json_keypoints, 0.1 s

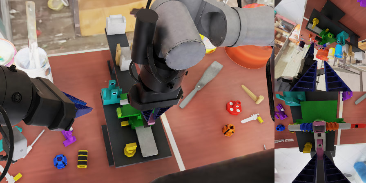R 307 -1 257, -1 0 -100, -4 -100 0, 15. L 310 161 361, 11 -67 -74, 86 43 -26, 18. Camera 38 198 856, 49 -26 -83, -28 -95 14
{"right": {"points": [307.7, -0.7, 377.2, 307.8, 16.8, 257.1, 306.4, -18.5, 257.2]}, "left": {"points": [296.8, 240.9, 449.7, 326.5, 169.2, 356.2, 293.4, 152.5, 366.4]}}

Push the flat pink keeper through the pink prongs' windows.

{"right": {"points": [314.2, -1.6, 378.0, 314.4, 8.2, 258.0, 313.6, -11.8, 258.0]}, "left": {"points": [297.1, 240.8, 449.8, 326.7, 169.1, 356.3, 293.7, 152.4, 366.4]}}
